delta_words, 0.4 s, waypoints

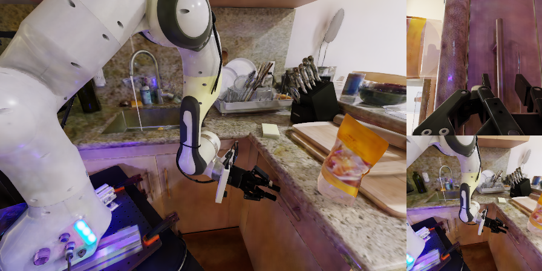R 236 433 409, 87 12 -47, -15 99 -4, 37. Camera 513, 0 46 89, 100 1 0

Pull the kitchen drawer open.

R right 18 down 6 away 1 tipaway 1 cw 1 tipleft 1 open 1
